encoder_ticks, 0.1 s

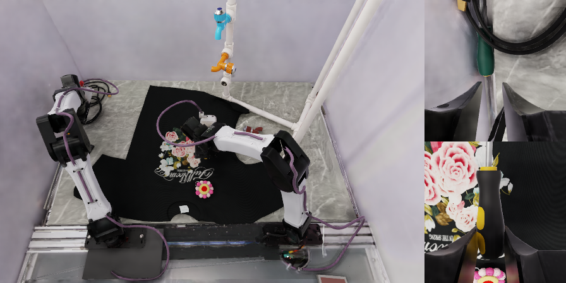R joints 51 114 82 -39 21 45, 301 -2 58, 48 1 -88, 2 -100 0, 29. L joints 21 131 104 -38 -16 30, 456 545 53, 29 40 -87, -3 -90 -43, 28. Camera -190 9 945, 53 -4 -85, -2 -100 3
2627,3342,2981,1609,2291,2562,29,2284,3536,3235,1614,1862,2388,28

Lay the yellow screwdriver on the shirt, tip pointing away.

2627,3342,2981,1609,2291,2562,0,2286,3539,3237,1633,1855,2381,28
